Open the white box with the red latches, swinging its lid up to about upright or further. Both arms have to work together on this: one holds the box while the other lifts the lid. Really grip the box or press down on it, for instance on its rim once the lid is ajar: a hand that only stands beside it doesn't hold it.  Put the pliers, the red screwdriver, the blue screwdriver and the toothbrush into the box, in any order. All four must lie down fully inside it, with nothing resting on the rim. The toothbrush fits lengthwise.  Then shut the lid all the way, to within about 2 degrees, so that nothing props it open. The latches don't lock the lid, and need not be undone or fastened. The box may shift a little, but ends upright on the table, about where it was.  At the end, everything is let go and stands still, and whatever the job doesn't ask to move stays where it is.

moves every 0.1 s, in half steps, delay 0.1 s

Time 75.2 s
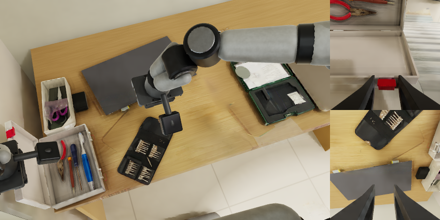C562 R491657342483597518407491464024e581578315 L416663294490599496537500407030e428563222

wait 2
L522498510
L545496518499500504500
L558500523497502505500
L569502530497504503500
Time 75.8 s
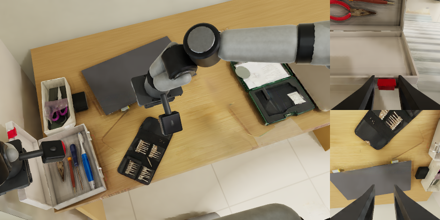C562 R490656342483597518407491464024e581578315 L421663295487599494539500408030e428562225

L565508529
L563514527499504504500
L560522524498504506500
L562528524
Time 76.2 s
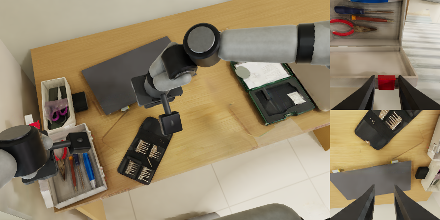C562 R490656342483597518407490464024e581578315 L432665300483598494538501408030e427563236

L557534521497502503500
L551538517
L550544515497502503500
L546546514497502505500
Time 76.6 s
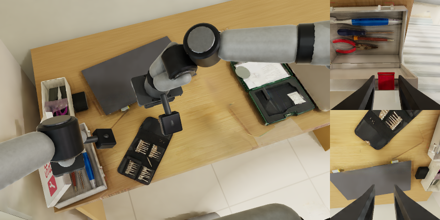C562 R490656342483597518407490464024e581578315 L442670305481598493538501407030e425568249

L543550511495500505500
L541552511495500505500
L533558507495500505500
L531560506
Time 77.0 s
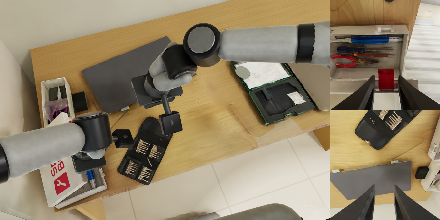C562 R490656342483597518407490464024e581578315 L450680308477597491537501407030e426579264

L526560505497500503500
L524562502497500505500
L518564501497500505500
L517566498497500505500
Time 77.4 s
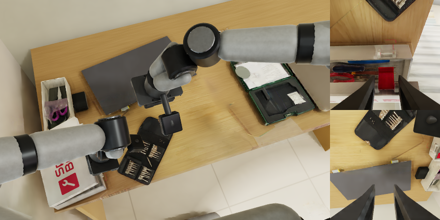C562 R490656342483597518407490464024e581578315 L454692310473596490537501407030e428590272

L511546499e518532527
L509528498e515512521
L506508502498500499519
L503502505500500500519
